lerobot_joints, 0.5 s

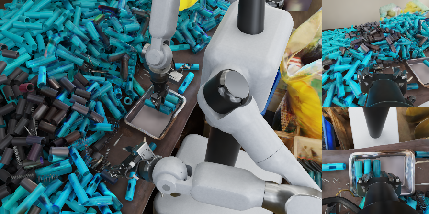R joints -133 -83 66 114 10 -9 -35, 286 -36 32, -1 -1 -100, 10 99 -1, 29. L joints 120 -71 -69 -137 -27 29 30, 296 316 156, 78 -23 -58, -28 -96 2, 88. Camera -105 830 1217, 26 -57 -78, -91 -41 0
{"right_j1.pos": -132.5, "right_j2.pos": -83.5, "right_j3.pos": 65.9, "right_j4.pos": 114.4, "right_j5.pos": 9.6, "right_j6.pos": -9.2, "right_j7.pos": -34.7, "right_grip.pos": 33, "left_j1.pos": 120.1, "left_j2.pos": -70.7, "left_j3.pos": -68.6, "left_j4.pos": -136.6, "left_j5.pos": -27.0, "left_j6.pos": 29.0, "left_j7.pos": 29.8, "left_grip.pos": 100}

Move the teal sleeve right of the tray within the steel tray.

{"right_j1.pos": -137.4, "right_j2.pos": -77.4, "right_j3.pos": 69.3, "right_j4.pos": 114.7, "right_j5.pos": 2.4, "right_j6.pos": -10.5, "right_j7.pos": -40.0, "right_grip.pos": 49, "left_j1.pos": 120.1, "left_j2.pos": -70.7, "left_j3.pos": -68.6, "left_j4.pos": -136.6, "left_j5.pos": -27.0, "left_j6.pos": 29.0, "left_j7.pos": 29.8, "left_grip.pos": 100}
